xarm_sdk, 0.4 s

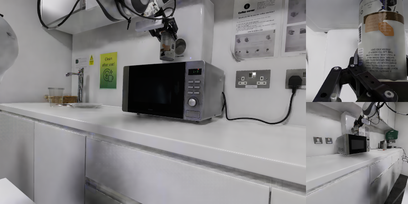R 717 11 381, 85 2 -52, -2 100 1, 73. Camera -41 -445 119, 82 58 -5, 58 -82 4
arm.set_servo_cartesian([717.2, 10.8, 380.5, 179.3, 58.5, -179.5])
arm.set_gripper_position(705)

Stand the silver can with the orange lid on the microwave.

arm.set_servo_cartesian([747.3, 9.6, 366.3, 180.2, 60.1, -179.1])
arm.set_gripper_position(320)
